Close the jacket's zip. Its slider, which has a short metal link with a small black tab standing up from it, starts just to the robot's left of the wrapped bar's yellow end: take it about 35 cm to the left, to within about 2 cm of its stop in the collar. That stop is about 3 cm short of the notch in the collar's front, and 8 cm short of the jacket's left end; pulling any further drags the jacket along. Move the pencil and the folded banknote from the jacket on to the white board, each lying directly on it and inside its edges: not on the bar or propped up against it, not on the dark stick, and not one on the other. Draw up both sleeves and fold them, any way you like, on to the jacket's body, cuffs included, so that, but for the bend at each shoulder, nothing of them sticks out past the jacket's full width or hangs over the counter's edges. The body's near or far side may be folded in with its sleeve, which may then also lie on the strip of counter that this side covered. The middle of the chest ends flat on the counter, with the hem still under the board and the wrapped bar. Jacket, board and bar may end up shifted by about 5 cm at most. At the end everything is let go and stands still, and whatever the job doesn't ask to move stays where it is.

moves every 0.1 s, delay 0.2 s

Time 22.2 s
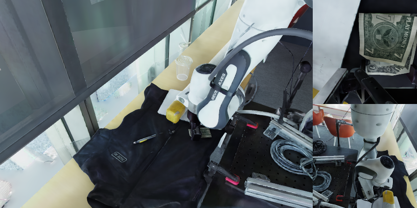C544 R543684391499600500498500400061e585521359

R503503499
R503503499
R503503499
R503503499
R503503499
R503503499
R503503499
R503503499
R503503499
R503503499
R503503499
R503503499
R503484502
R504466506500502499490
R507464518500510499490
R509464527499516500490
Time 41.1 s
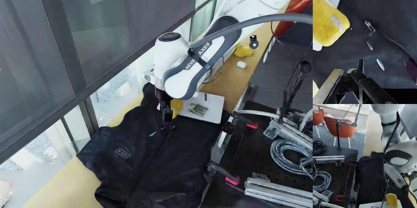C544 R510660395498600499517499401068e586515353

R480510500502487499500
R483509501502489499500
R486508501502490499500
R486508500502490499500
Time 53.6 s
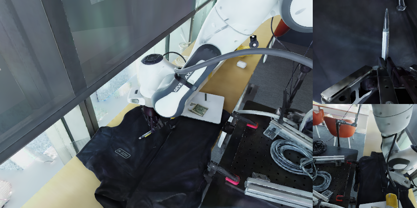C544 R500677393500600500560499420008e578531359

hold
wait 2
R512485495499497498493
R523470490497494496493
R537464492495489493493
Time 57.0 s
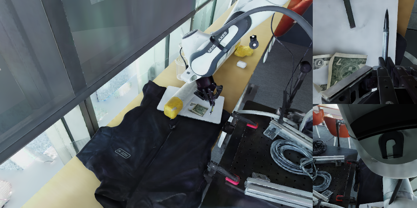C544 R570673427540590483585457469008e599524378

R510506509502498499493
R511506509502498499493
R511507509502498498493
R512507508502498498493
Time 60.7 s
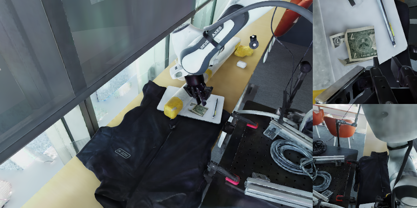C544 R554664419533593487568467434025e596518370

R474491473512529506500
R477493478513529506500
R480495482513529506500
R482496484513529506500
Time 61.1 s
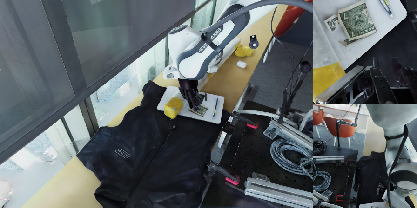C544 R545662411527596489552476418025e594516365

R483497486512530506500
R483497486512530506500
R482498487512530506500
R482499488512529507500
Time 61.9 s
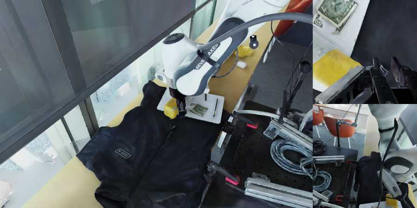C544 R530663403516599502499502400027e587515354

R487505493508522505500
R488506494508520505500
R488505497507520505500
R488505498507519505500
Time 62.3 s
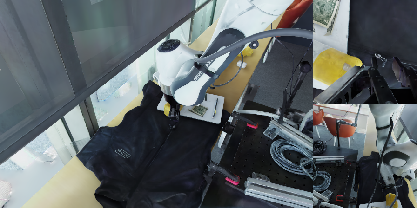C544 R525664400514599509476512404029e584515348

R489504499506514505500
R489504499505513505500
R490504500505513504500
R490504500505513504500
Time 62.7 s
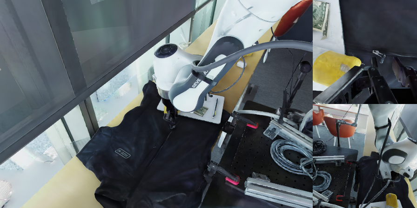C544 R522665398513598513463517409029e581516344

R489505499505513504500
R488505498505513504500
R491505499504511504500
R493504501503508504500
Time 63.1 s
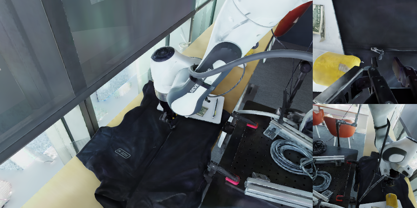C544 R520665398513598516453520414029e579518342

R496503502502505504500
R498502503501504503500
R498502503501504503500
R498502502501504503500
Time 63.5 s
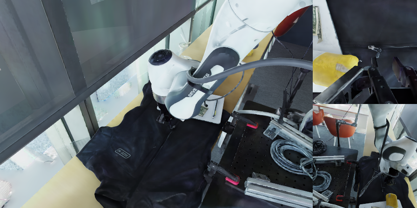C544 R519666397513598517449522417029e578519340

R498502501500503503500
R500502499
hold
R502500499
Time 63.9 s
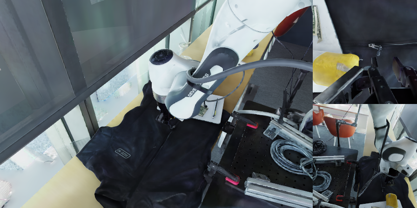C544 R518666398512598518446521418029e578519340

R502500499
R502499499
R502499499
R501499499
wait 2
R500498499
R500498499
R500498498
R500498498
R502510501
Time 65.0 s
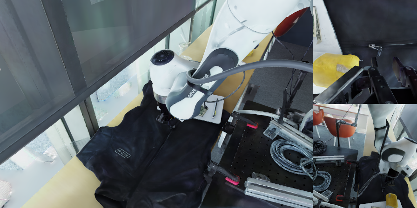C544 R518667398511598517446521419029e578519340

R505519504
R506526507500499499500
R505524507
R502525507
R499523507
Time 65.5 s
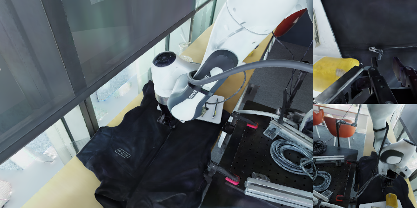C544 R519669398511598517445520419029e577520341

R497522507
R495517507
R495516507
R494516507
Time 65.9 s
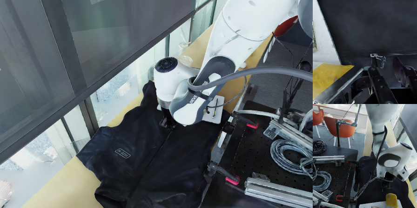C544 R522674399511598517445520419029e576523343

R495516507
R495518508
R495518508
R495516507
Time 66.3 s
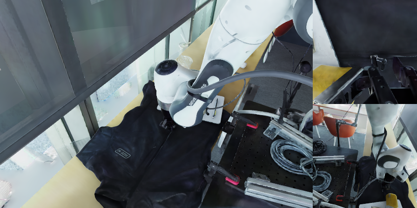C544 R522677399511598517445520419029e575525343

R495513506501498500471
R494510506500498500471
R495508505500498500473
R495508505500498499483
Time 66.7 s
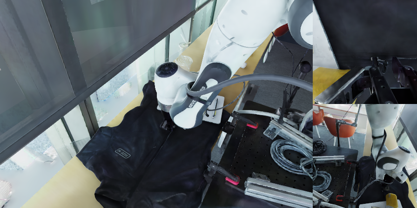C544 R522679400511598517445520419022e574526344

R496507506501498499491
R496507506501498499492
R496505506501498499492
R496502506
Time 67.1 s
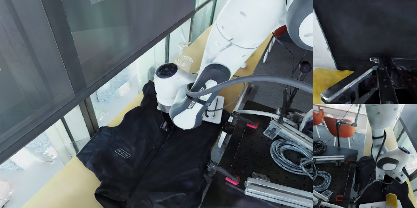C544 R522680399511598517445520419008e574527344

R496500506
R497499506
R498500504
R499499504
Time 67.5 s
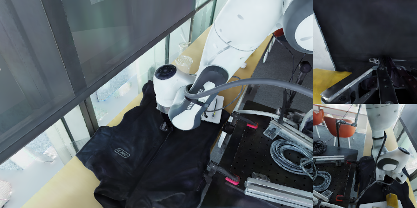C544 R521681400511598517446520418008e573528344

R499499503
R499499503
R500499503
R500499503
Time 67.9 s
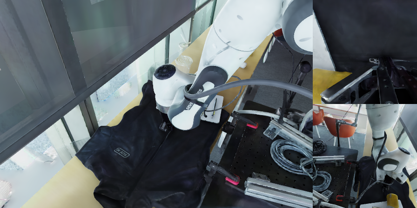C544 R521681400511598517447520418008e573529344

R500499503
R500499503
R500499503
R500499503
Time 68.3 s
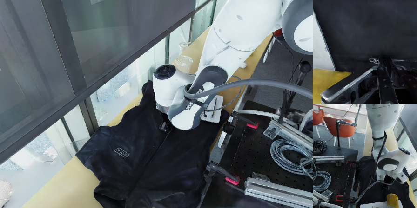C544 R521681400511598517447520418008e573529344

R500499503
R500499503
R500499503
R500499503
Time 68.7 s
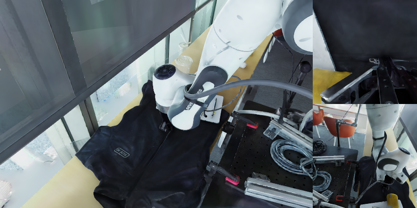C544 R521681400511598517447520418008e573529344

R496498494
R492497485
R484496472
R477496460
R478497460
R475497455
R475497455
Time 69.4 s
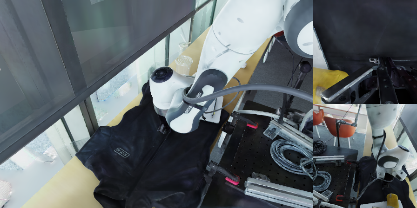C544 R518681395512598518448521417008e572529341

R479497463500503501492
R479497461500503501492
R478498459500504501492
R480498464500504501492
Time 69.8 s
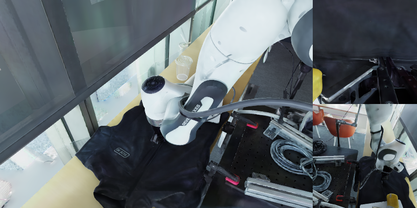C544 R511680384512598518449521417008e570529335

R479498461500504501492
R477498459500504501492
R480498464500504500492
R479498461500504500492
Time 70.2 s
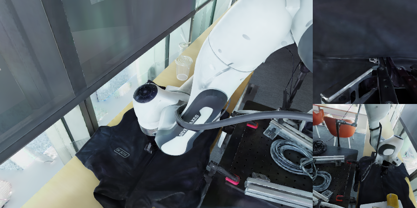C544 R506680374511598518449521416008e569530330

R478498459500504500492
R481499465501504501492
R480499463501503501492
R479499461501503501492
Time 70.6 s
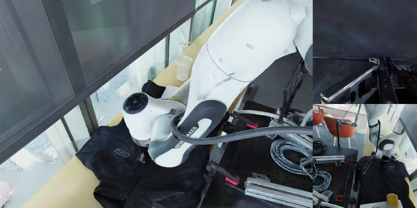C544 R500680363511598517449521416008e568531325

R482499466500504500492
R480499463500504500492
R479499461500504500492
R482499466501504500492
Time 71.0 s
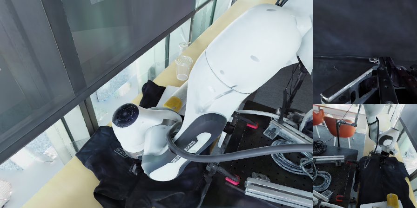C544 R494680353511598517449520416008e568533320

R481499464501504500492
R482499465501504500492
R485499470501504500492
R487498473501504500492
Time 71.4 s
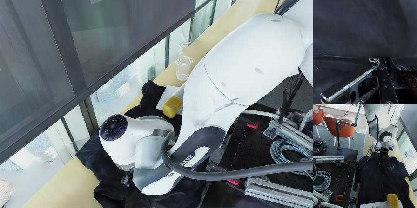C544 R488679342511598517449520416008e567535317

R489498477501504500492
R490498479501504500493
R494498485501504500493
R495498487500504500493
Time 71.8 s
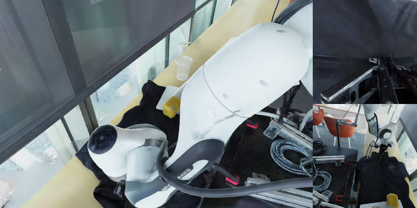C544 R485679335511598517449521416008e566537314

R496498489500504500493
R496498489501504500493
R497498489501504500493
R497498489501504500493
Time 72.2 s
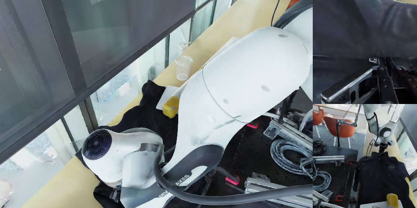C544 R482678331511598517449520416008e566538312

R497497488501504500493
R498497490501504500493
R499497492501504500493
R501497495501504500493
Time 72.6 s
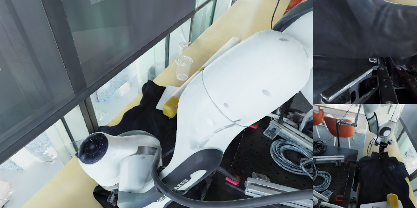C544 R480678328511598517449520416008e566539311

R502497496501504500493
R502497497501504500493
R502497497501504500493
R503497498501503499493
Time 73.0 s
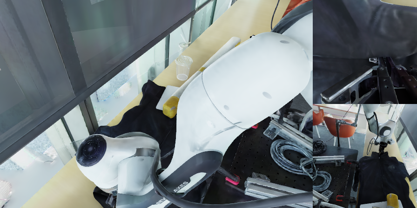C544 R480678327511598517449520416008e566540311

R503498498
R503498499
R504499499
R504500500
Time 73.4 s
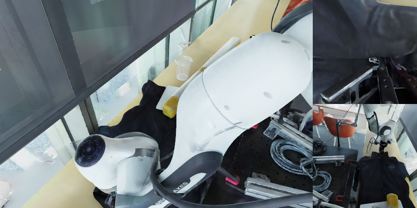C544 R480678327511598517446520418008e566540311

R504500500
R504500500
R504500500
R502500496
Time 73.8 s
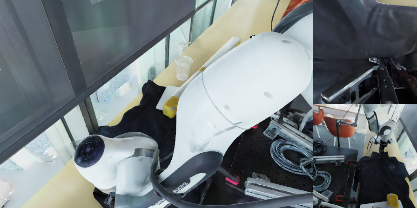C544 R480678327511598517446521418007e566540311

R500500492
R498500488
R496501485
R495502484
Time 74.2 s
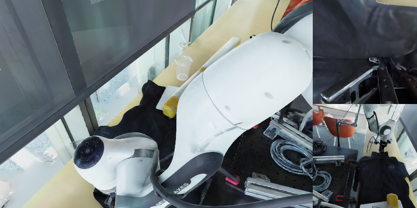C544 R480677326511598518446521418007e566540310

R496503485
R496504487
R495504486
R494503484
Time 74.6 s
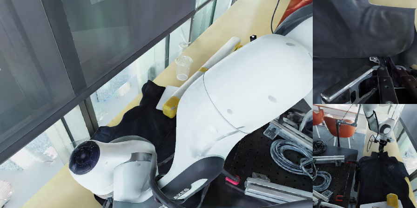C544 R479677324512598519447522418007e566540309

R493503481
R493502482
R492502483
R492501484498500502493
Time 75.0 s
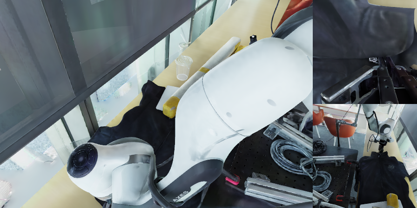C544 R479677323513597519447523419007e565541309

R492501485498500502493
R492501485498500502493
R492501485498499502493
R492501486498499502493
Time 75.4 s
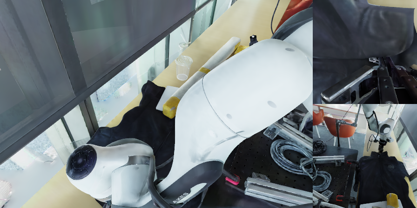C544 R479677323514597519446524419007e565542309

R493501488498500502493
R495501492
R498502496
hold
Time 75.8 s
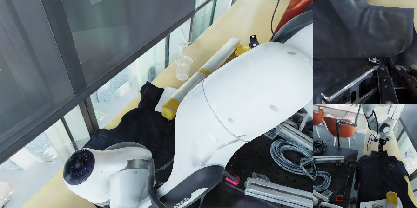C544 R478677320512597519447523418007e565542308

hold
hold
hold
hold
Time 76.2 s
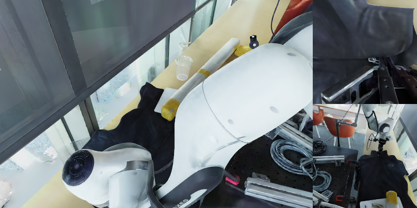C544 R477677319512598518446522419006e565543308

hold
hold
hold
hold
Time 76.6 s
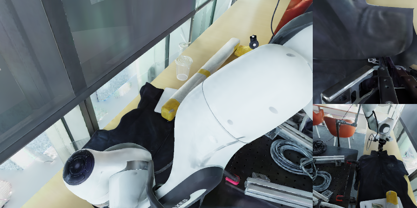C544 R477678319512598518446521419006e565543308

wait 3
R500498501
R500498501
R498498500
R496498498
R495498498
R493498496
R491498494
R490498494
R491499494500499500521
R493500495500499500521
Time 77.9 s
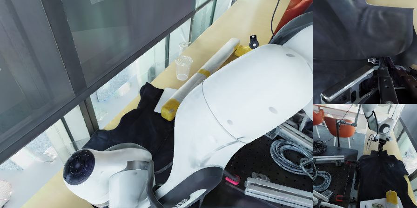C544 R477678318511598517446521419006e565543308

R494500497500499499519
R497502503501500498510
R500503509502500498500
R503504511502501497500
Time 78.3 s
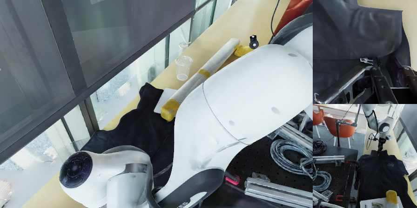C544 R474677314509598516446518418026e565543307

R504502510502501497500
R503500508502501498500
R501498504
R501498501
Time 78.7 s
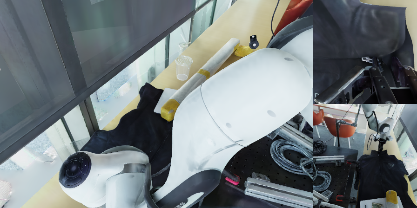C544 R474678316511598517446520418027e565544308

R501498500
hold
hold
hold
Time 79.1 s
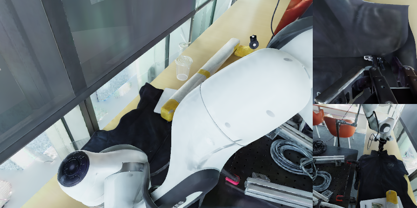C544 R474678317511598517446520418027e564545308

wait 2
R496479503501499500510
R491458507501499501510
R487460521501499505517
R486468533501498508509
R489482542501497510507
